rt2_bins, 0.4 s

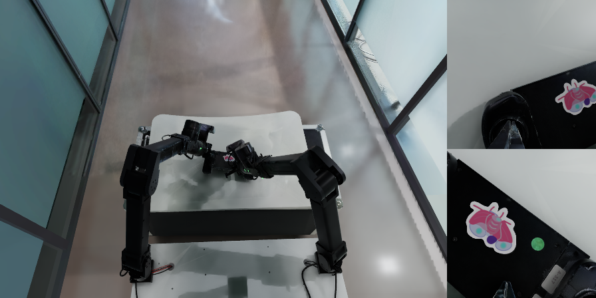R 404 -39 41, 53 27 -81, 46 -89 0, 0. L 460 76 63, 34 -44 -83, -48 -84 25, 0. Camera -158 35 1041, 54 -1 -84, -4 -100 -1

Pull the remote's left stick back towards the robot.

0 124 125 124 125 133 129 255 114 131 122 131 134 128 255
